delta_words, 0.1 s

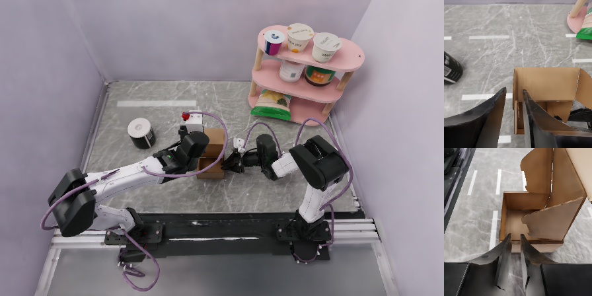R 28 873 434, -98 20 1, 1 -2 100, 16. L -78 748 488, 3 36 93, 100 -2 -3, 27. Camera 949, 2 86 51, 100 -3 0

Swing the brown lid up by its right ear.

R down 3 away 1 tipnear 1 tipright 1 close 1 L right 2 up 3 away 4 tipnear 12 tipright 1 open 1
